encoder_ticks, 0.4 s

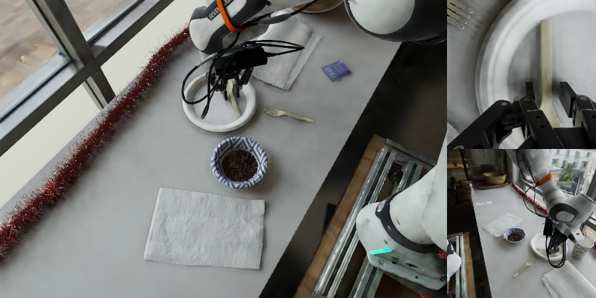R joints -12 31 -5 -112 11 130 17, 533 -139 15, -20 17 -97, 65 76 0, 34. Camera 247 339 750, 25 -37 -89, -84 -54 -1
1912,2404,1991,774,2178,3526,2239,34

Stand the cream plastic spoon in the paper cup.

1913,2398,1990,768,2178,3526,2239,0
